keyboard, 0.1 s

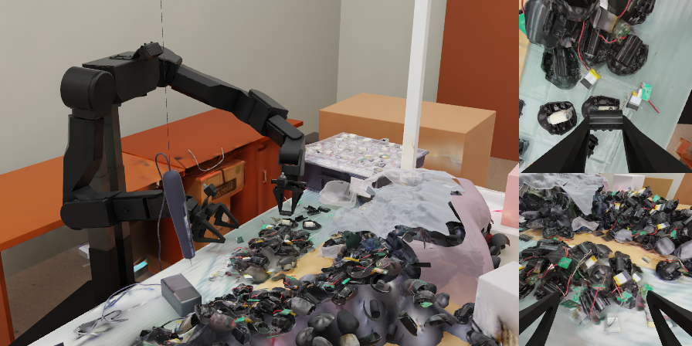R -86 719 1496, 88 35 -33, -34 -3 -94, 99. L 84 744 1705, -9 94 -31, -95 1 31, 36. Camera 804, 0 34 94, 100 0 0

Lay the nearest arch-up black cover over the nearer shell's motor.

L> f2 x6
